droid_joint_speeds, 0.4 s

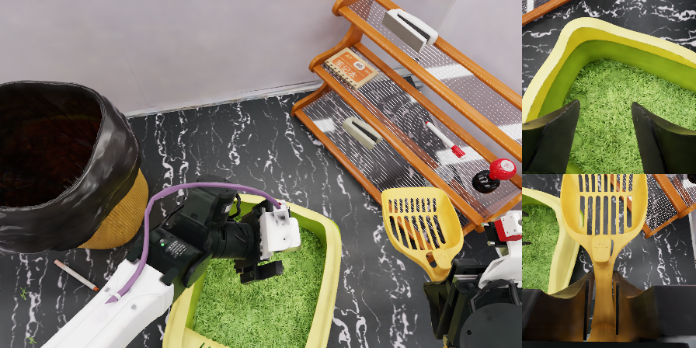R joints 48 53 77 -82 38 45, 173 -244 298, 75 -12 -65, -16 -99 0, 24. L joints -39 107 79 -21 44 41, 294 -60 143, -6 -85 -53, -99 10 -4, 65. Camera 150 -7 743, 44 -7 -89, -17 -98 -1

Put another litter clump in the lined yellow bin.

[0.00, 0.00, 0.00, 0.00, 0.00, 0.00, 1.00, -0.16, 0.49, 0.03, 0.41, 0.04, 0.08, 0.24]
